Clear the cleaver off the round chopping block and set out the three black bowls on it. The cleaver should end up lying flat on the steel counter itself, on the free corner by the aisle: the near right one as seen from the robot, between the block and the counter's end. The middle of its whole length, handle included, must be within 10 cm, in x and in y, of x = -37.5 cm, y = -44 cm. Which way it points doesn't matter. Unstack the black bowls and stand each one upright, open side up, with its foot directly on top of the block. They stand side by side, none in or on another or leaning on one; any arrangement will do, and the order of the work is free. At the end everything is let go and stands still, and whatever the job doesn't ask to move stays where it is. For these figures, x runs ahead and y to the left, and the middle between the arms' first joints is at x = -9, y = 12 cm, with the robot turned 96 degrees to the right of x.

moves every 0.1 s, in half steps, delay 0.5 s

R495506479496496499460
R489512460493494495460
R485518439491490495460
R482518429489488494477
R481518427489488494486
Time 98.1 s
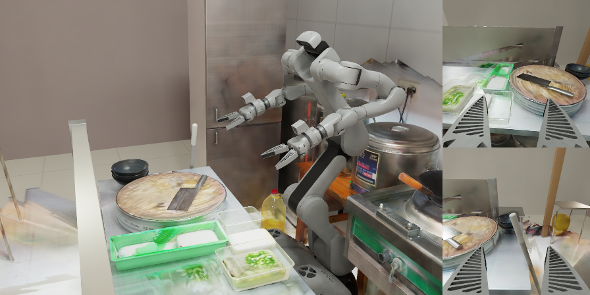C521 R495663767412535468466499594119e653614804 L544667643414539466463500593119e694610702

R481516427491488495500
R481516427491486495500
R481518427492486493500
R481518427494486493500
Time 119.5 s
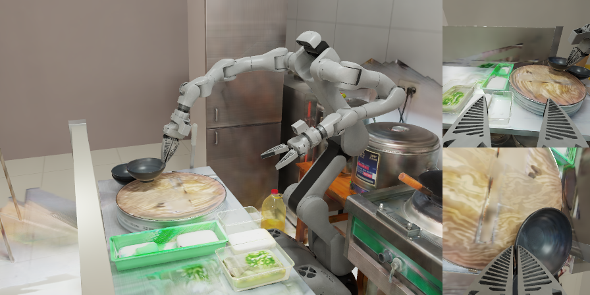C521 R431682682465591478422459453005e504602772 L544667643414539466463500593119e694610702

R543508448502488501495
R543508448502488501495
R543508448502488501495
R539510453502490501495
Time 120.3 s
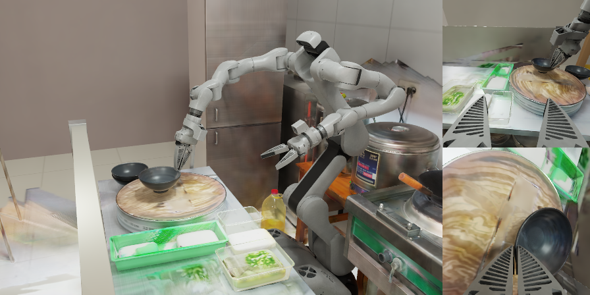C521 R448682660469591473430459442005e508603760 L544667643414539466463500593119e694610702

R515516484
R511514489
R505516493
R501518498502498501495
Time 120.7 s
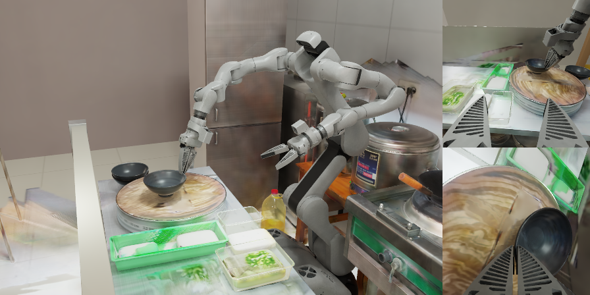C521 R454684652470591472433459438005e510603755 L544667643414539466463500593119e694610702

R500518500
R500518500
R500518500
R500518500
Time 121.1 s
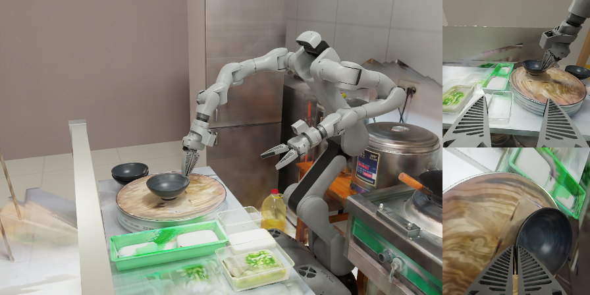C521 R456685650471591470434458437005e512604753 L544667643414539466463500593119e694610702

R499512502501498503525
R499508502501498503525
R499508502502500501519
R499508504
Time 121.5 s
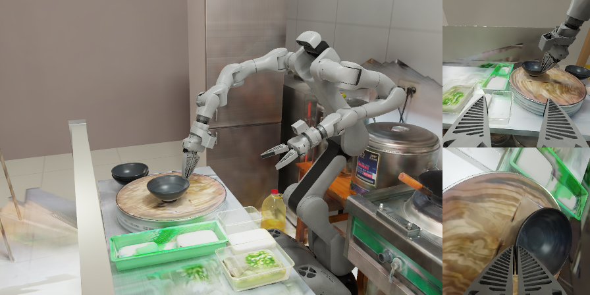C521 R456687649471591470434459437005e513605752 L544667643414539466463500593119e694610702

R500508504
R500508504
R500506504
R499504502
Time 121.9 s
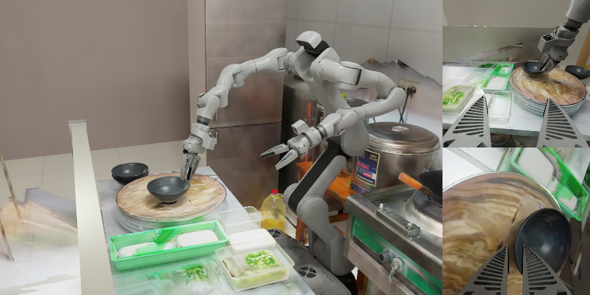C521 R456688649471591470435458437027e513606752 L544667643414539466463500593119e694610702

hold
hold
hold
hold
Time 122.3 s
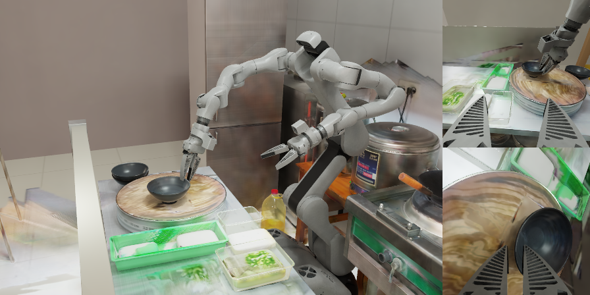C521 R456689649471591471435458437029e513606752 L544667643414539466463500593119e694610702

R502478505
R505458510
R488446526499504502500
R477446538497508501500
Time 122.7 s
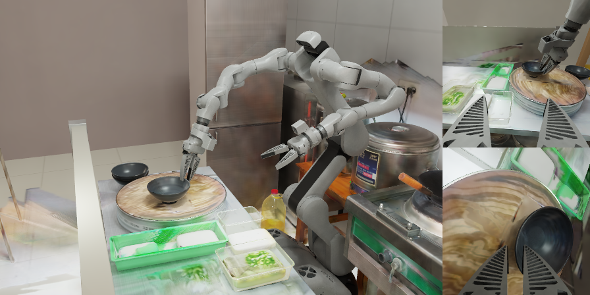C521 R456689649471591471435459436029e513605753 L544667643414539466463500593119e694610702

R464464551497512501500
R455484558498512499500
R452494559498512499500
R452496559497514501500
R453498557497514501500
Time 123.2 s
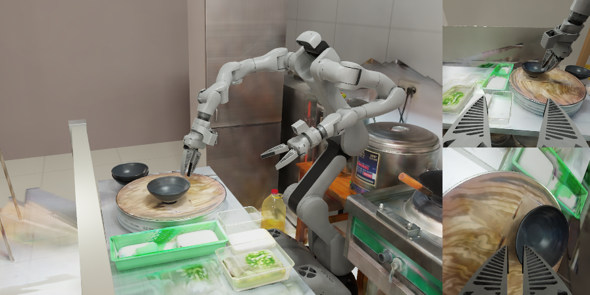C521 R456683653470591472435459436029e510603756 L544667643414539466463500593119e694610702

R453500557498512499500
R455502558498512499500
R456502556497512501500
R456504556496514500500
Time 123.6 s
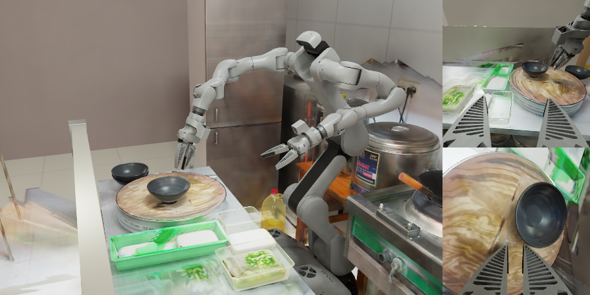C521 R448681664467591474430458442029e506602764 L544667643414539466463500593119e694610702

R455506558496514500500
R456508560498514499500
R457510559498512499500
R456510556497512501500e503518527
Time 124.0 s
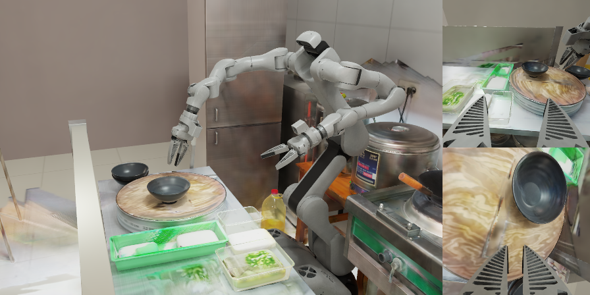C521 R439682676465591477426458447029e504602772 L544667643414539466463500593119e694610702

R456512556497512501500e504520525
R458520561500512500500
R454518560500512500500
R453516557497512501500
